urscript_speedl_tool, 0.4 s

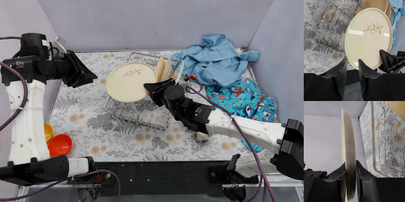R -27 580 417, -42 24 87, 27 95 -13, 13. L -230 511 410, 39 69 62, 76 -62 21, 22. Camera 849, -2 86 52, 100 2 0

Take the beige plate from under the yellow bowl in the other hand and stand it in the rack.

speedl(in_tool([0.018, -0.015, 0.028, -0.14, 0.16, -0.30]), a=5) # right
rq_move(255) # right
speedl(in_tool([-0.034, -0.108, 0.017, 0.35, 0.09, 0.08]), a=5) # left
rq_move(154) # left
